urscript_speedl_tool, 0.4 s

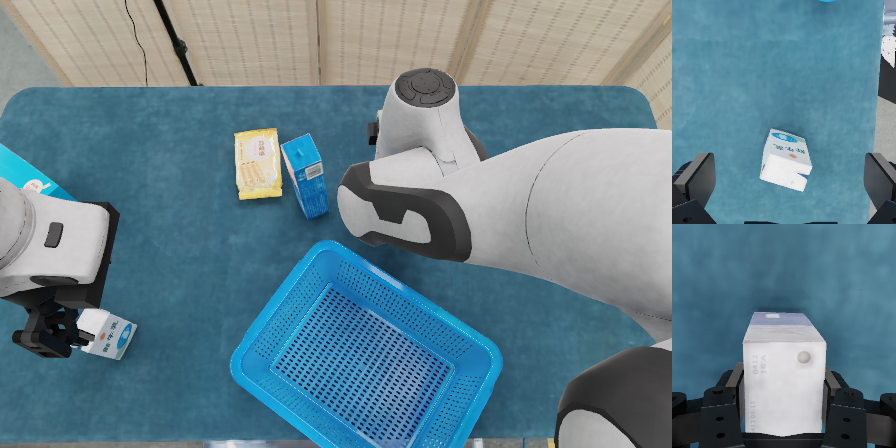R 102 748 345, 0 100 -1, 100 0 9, 38. L -279 522 127, 0 100 -3, -1 -3 -100, 85. Camera 824, 0 92 39, 100 0 0

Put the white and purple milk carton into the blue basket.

speedl(in_tool([0.000, 0.000, -0.110, 0.00, 0.00, 0.00]), a=5) # right
rq_move(170) # right
speedl(in_tool([0.000, 0.000, 0.000, 0.00, 0.00, 0.00]), a=5) # left
rq_move(0) # left
